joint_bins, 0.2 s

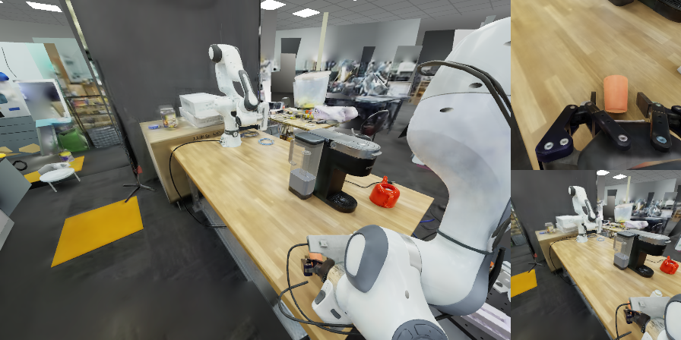R joints 26 42 34 -129 -94 112 -21, 359 340 25, 67 -32 -67, -44 -90 -1, 66. Camera 158 660 545, 78 -38 -50, -44 -90 0

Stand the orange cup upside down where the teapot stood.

128 128 128 129 128 128 128 75
